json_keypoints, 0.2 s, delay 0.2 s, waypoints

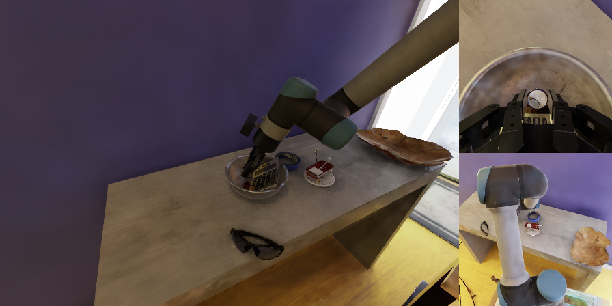R 535 480 73, 29 31 -91, 72 -69 0, 28. Camera 120 759 452, 75 -39 -54, -47 -88 -2
{"arm": {"points": [500.4, 443.4, 181.8, 517.7, 496.6, 72.9, 552.5, 463.5, 72.9]}}

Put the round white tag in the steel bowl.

{"arm": {"points": [503.9, 446.9, 146.2, 521.4, 500.3, 37.5, 556.2, 467.3, 37.4]}}
